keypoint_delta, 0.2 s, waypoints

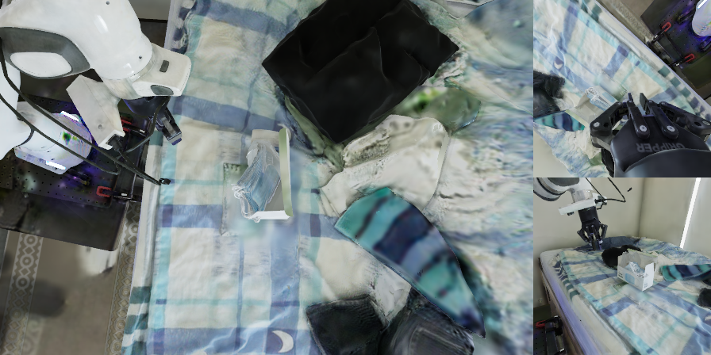R -188 683 188, 8 96 -28, -57 28 77, 21. Camera 969, 0 99 15, 100 0 0

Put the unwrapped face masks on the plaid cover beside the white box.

R529497470549490513523498494
